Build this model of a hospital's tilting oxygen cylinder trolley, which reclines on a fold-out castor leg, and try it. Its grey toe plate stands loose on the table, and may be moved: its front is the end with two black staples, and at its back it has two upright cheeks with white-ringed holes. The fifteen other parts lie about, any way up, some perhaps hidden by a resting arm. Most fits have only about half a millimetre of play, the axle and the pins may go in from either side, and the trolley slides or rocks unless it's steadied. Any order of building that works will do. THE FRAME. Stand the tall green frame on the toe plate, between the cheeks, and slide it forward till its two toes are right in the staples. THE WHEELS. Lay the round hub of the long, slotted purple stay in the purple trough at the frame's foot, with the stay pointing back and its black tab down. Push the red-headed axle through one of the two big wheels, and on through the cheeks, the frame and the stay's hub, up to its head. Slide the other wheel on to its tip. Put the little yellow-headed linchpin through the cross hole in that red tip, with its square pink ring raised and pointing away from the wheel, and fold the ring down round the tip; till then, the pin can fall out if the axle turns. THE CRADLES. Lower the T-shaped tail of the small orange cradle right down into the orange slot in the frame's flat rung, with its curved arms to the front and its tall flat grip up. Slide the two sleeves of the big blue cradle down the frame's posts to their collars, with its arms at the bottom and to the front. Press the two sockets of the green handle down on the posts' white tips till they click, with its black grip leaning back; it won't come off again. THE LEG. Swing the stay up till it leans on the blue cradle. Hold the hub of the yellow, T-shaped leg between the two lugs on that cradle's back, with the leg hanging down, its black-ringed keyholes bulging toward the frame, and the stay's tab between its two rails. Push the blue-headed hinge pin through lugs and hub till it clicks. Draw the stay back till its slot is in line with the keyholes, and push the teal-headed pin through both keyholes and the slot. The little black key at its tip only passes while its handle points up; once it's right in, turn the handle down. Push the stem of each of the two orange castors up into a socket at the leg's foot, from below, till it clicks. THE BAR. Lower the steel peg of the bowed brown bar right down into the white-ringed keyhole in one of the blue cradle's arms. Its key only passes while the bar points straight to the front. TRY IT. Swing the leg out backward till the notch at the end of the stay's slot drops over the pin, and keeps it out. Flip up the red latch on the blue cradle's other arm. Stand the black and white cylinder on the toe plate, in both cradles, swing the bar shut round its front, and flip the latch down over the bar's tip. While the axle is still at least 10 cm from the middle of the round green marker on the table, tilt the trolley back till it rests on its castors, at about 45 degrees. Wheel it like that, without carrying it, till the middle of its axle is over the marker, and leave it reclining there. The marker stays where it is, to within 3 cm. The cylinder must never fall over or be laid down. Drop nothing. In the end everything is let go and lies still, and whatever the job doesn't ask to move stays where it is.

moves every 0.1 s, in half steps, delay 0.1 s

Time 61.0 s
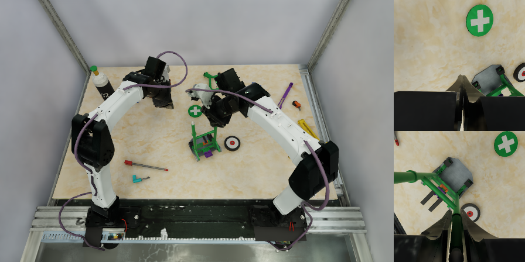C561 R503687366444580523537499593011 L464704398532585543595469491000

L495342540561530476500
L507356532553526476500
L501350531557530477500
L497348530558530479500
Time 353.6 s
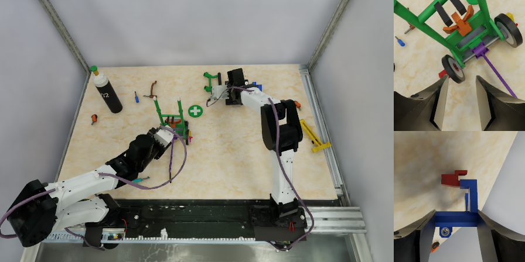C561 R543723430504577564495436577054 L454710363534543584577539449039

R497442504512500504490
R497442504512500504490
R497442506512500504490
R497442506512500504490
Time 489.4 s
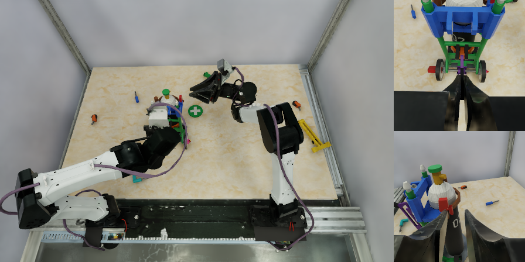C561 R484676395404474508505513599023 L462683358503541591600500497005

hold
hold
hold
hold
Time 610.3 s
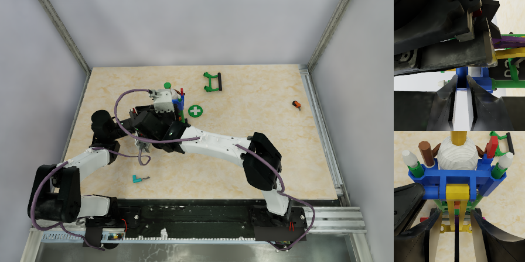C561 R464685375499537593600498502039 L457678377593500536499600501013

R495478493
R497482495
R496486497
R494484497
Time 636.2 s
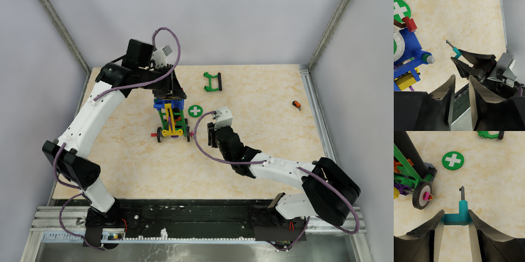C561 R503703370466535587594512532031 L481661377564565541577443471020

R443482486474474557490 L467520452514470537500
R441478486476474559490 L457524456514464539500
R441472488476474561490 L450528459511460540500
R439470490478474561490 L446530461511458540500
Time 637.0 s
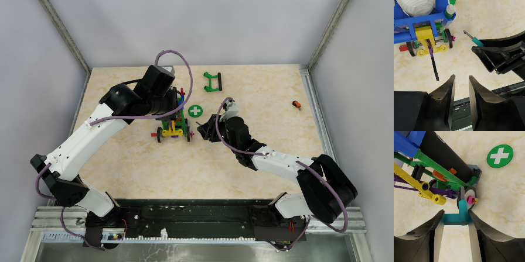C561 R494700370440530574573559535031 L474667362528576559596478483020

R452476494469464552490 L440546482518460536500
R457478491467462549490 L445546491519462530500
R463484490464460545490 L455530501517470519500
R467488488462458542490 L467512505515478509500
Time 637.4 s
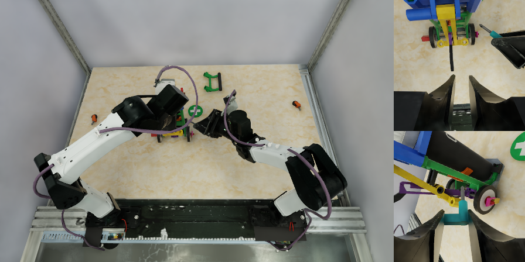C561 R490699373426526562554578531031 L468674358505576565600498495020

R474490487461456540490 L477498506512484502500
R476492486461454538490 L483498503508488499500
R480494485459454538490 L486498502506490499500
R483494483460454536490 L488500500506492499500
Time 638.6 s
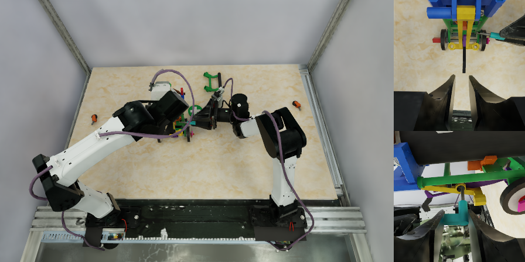C561 R483701378401505511504599490031 L465675358498572570600500503020

R491502478482476511490
R491506478482478509490
R489508480485478508490
R491512480487482504490
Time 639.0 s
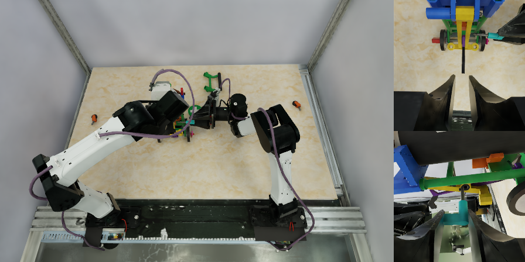C561 R483701379400500505499599484031 L465675358498572570600500503020

R494510477489484502490
R494508477492488501490
R493510479494488499490
R493512481494490499490
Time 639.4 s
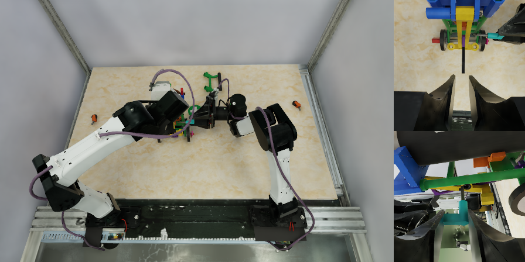C561 R482700378400498503498598482031 L465675358498572570600500503020

R493514483494490499490
R496512487496494499490
R499506494
hold
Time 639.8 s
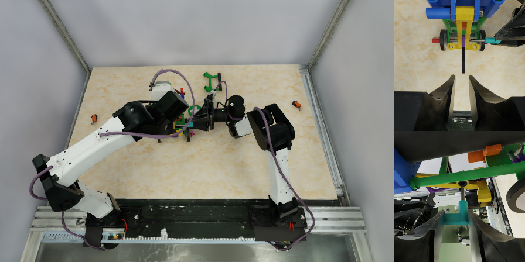C561 R481702376400499498499598479031 L465675358498572570600500503020

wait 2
R500498502 L501514508
R499500504502500498490 L502524514
R497500504 L501530516498502500500
R497500506 L499536516
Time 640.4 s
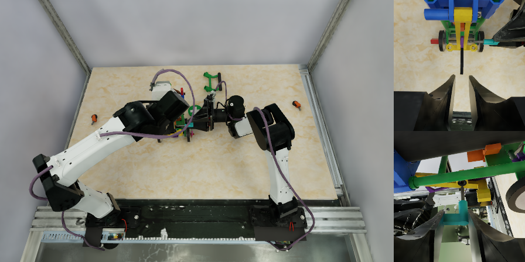C561 R481702376400498498499598480031 L466676359499571570600500502020

R497500506503500496490 L497532516
R497500506 L498530514
R497502504 L498524510
R497498504 L498524510
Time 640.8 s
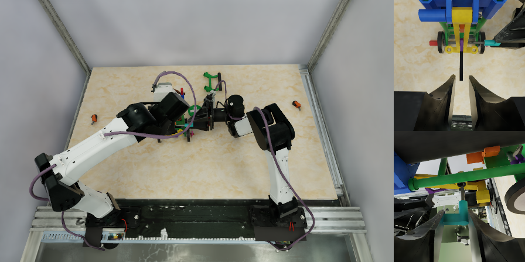C561 R481703376400499498500598480031 L466679360499572570600500502020

R497496504 L496524510
R497494504 L494526509
R498494502 L495522507
R500494500 L495514505
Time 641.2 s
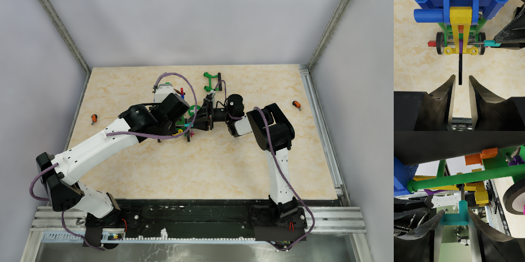C561 R481703377400500498501598480031 L466681361499572570600500502020

R500494500 L495510505
R500492500 L493510503
R500492500 L493512503
R500490500 L493512503
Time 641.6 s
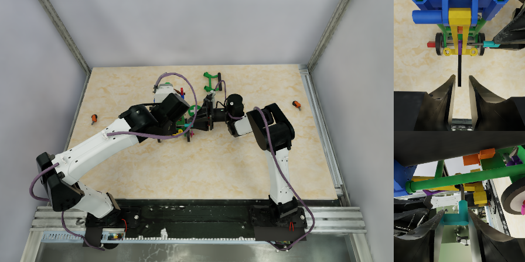C561 R481704377400501498501598480031 L466682362499571570600500502020

R500492500 L494510501
R500492500 L498504500
R500492500
R500494500
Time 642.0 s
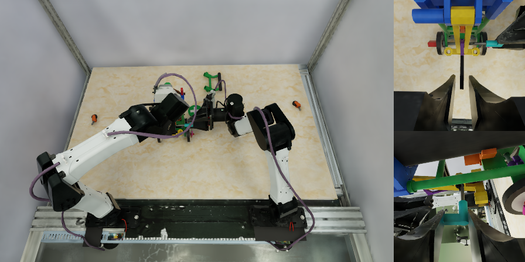C561 R481703377400500498501598480031 L465683362499572569600500502020

hold
hold
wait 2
L498498500500500498495
L498498500500500498495
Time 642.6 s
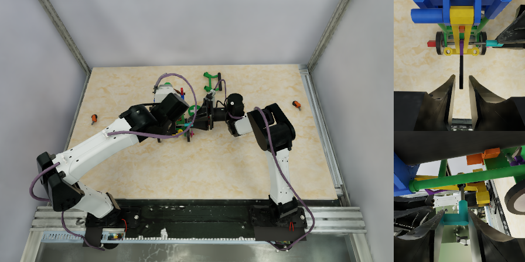C561 R481702377400500498501598481031 L465683362499572569600500501019

L498498500500500498493
L498496500502500498494
L500494500502500498494
L498496500502500498495
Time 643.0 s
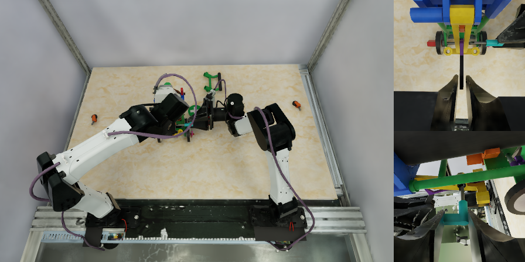C561 R481702377400500498501598481031 L465683362499573569600500501009

L500496500500500500495
L500498500500500500495
hold
hold
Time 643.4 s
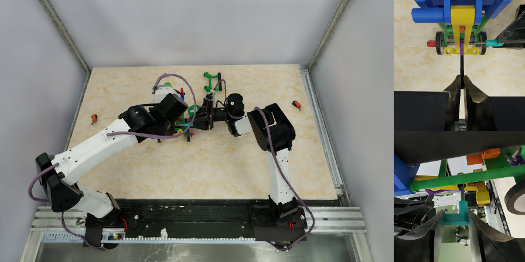C561 R481702377400500498501598481031 L465683362500572569600499501005

hold
L500498502500500500506
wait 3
L499498504498500502500
L499498506494500501500
L500498510492500501500
L502498512490500500500
L502498514491500503500
L502498512489502502500
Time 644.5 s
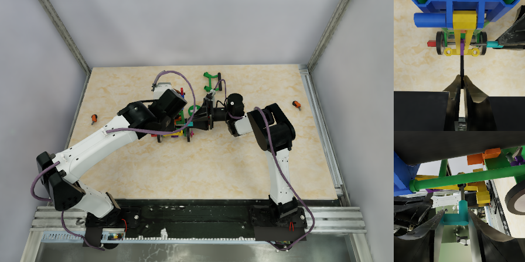C561 R481702377400500498501598481031 L465682364500575566600498502005

L503498509493502503500
L501500504
hold
hold
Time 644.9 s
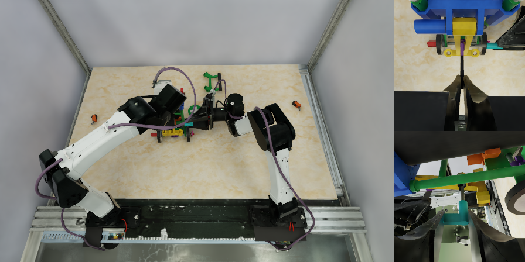C561 R481702377400500498501598481031 L465682365500576564600499501005

hold
hold
hold
hold
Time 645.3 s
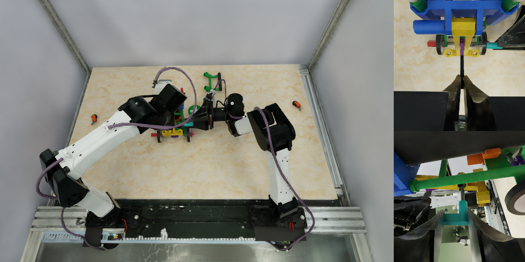C561 R481702377400500498501598481031 L465682365500577564600499501005

hold
hold
hold
hold
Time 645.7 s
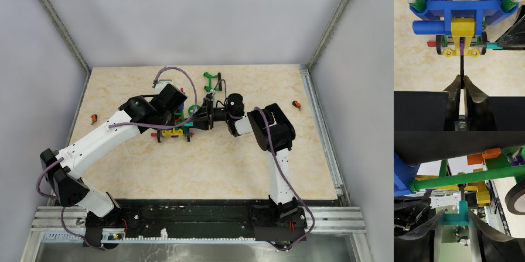C561 R481702377400500498501598481031 L465682365500577564600499501005

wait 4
R498500498
R496500497 L500502498
R494500497
R492500499
R492500501
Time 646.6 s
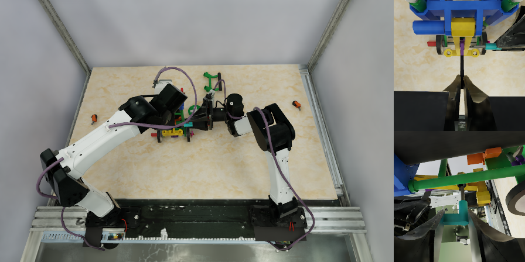C561 R480702376400500497501598481031 L465682365500577564600499501005

R492500501
R495500503
R497502504
R499502504
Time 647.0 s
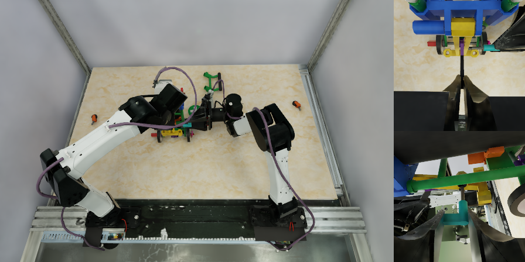C561 R480702376400500496501598481031 L465682365500577564600499501005

R499502504
R499502504
R499502504
R499502504
R499502504
R499502504
R499502504
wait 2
R501504496
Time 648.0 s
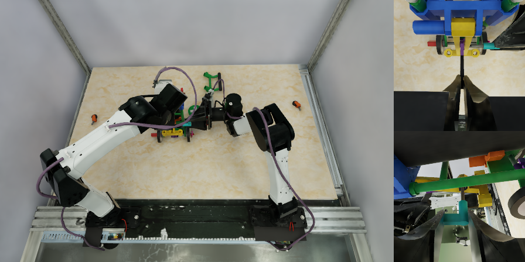C561 R479702377400500498500598482031 L465682365500577564600499501005

R501504496
R499504496 L498500498
R499506496
R497506495
R497506495
R497506495
R494506497
R492506497
R492506499
R494506499
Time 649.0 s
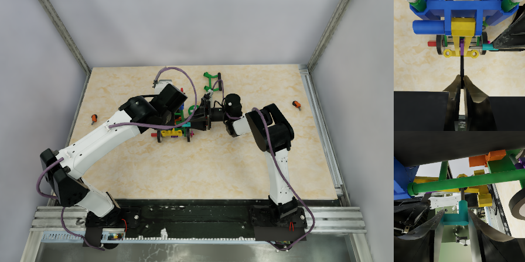C561 R478702376400500497500598482031 L465682365499577564600500501005

R496506501
R496506501
R496506501
R498506502
R498506502
R498506502
R498506502
R500508502
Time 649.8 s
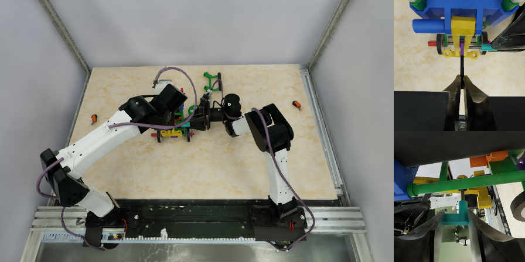C561 R478702376400500497500598482031 L465682365499577564600500501005

R502506502
R502504500
hold
hold
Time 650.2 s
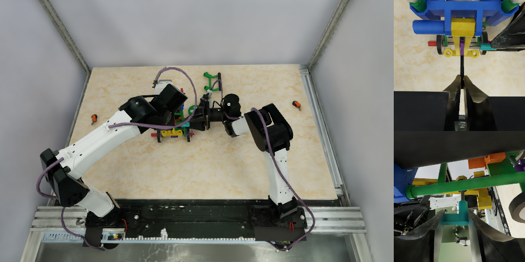C561 R478702376400500497500598481031 L465682365499577564600500501005

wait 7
L500500498
L501502496
L501502496
L501500496
R500502500
R498502500
R496502499
R494502499
R492502499
R490502498
R488502500
R486502500
R486502500
R488502500
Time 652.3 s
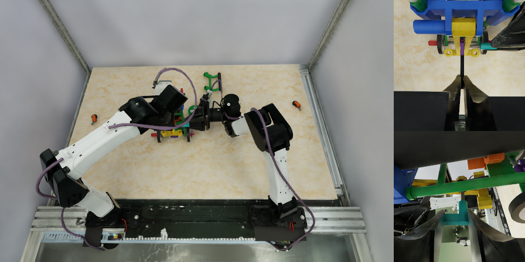C561 R477702376400500497501598481031 L465682364499577564600500502005

R490502498
R490500500
R490502500
R490502498
R492502499
R494502499
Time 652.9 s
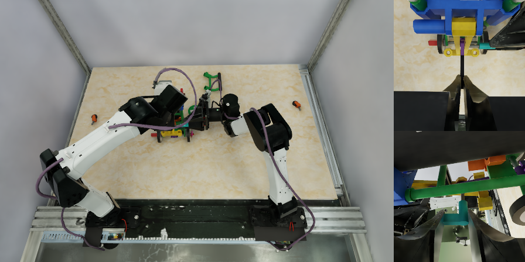C561 R476702376400500497500598481031 L465682364499577564600500502005

hold
hold
hold
hold
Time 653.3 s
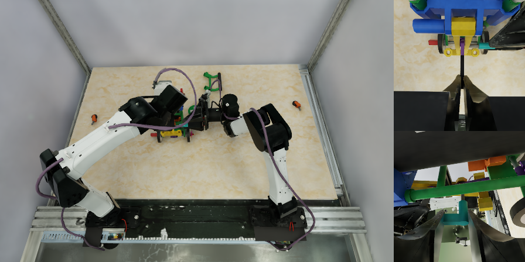C561 R476702376400500497500598481031 L464682364498577564600501502005

hold
hold
R504502501
R506502501
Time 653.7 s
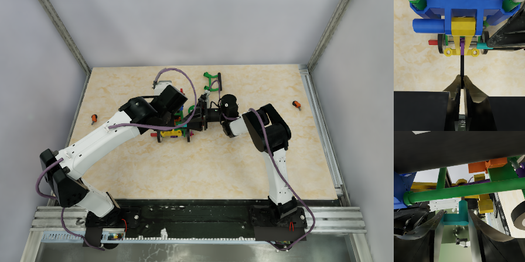C561 R475702376400500498500598481031 L464682364498577564600501502005

R506502501
R504502501
R502500500
R500500500
R496500499
R494500499
R492500501
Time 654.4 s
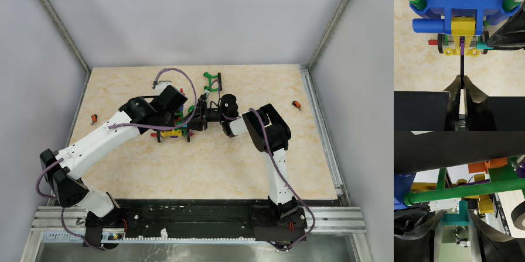C561 R475702376400500497501598481031 L464682364498577564600501502005

R490500500
R488500500
R490500498
R494500499
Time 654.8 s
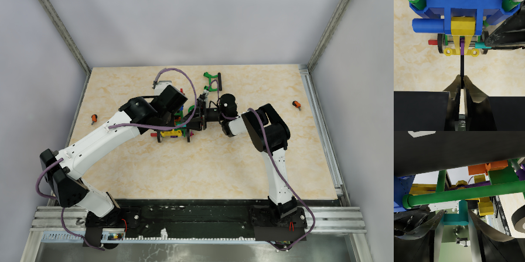C561 R474702376400500497501598481031 L464682364499577564600500502005

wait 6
R496500499498502500490
R494500499494504499490
R492500499494502499490
R494500499
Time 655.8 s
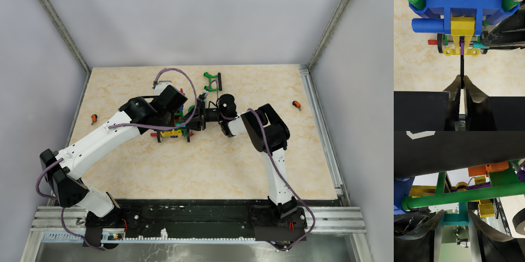C561 R473702376400500497501598480031 L465682364499577564600500502005

R492500499
R490500500
R492500501
R492500501
R492500501
R492500501
R492500501
R492500499
R492500501
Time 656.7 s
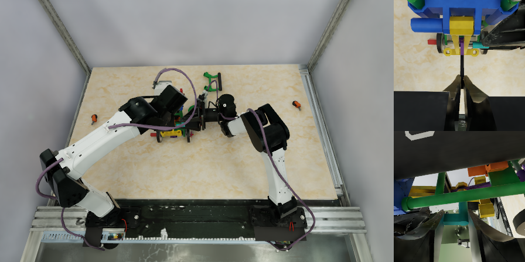C561 R473702376400500498501598479031 L464682364499577564600500502005

R494500499
R494500499
hold
hold
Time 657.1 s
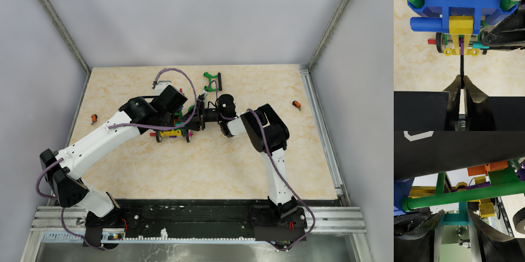C561 R472702376400501498501598478031 L464682364498577564600501502005

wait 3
R498500500496502501490 L504500503
R498502500489502502490 L504500503
R496502499483502503490 L506500501
R496502501481502503490 L508500501
R496500499495502503490 L508500501
